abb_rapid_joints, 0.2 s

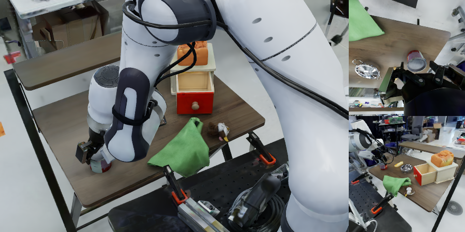R joints 33 41 -7 -127 -18 185 27, 522 276 52, 28 8 -96, -31 95 -1, 87. Camera -317 436 954, 67 -31 -68, -42 -91 0
MoveAbsJ [32.6,41.0,-7.0,-126.6,-18.3,184.8,27.4], vmax, fine, tool0;
g_MoveTo 87.4;

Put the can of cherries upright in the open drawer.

MoveAbsJ [32.4,42.0,-6.9,-125.6,-18.2,184.6,27.8], vmax, fine, tool0;
g_MoveTo 47.6;
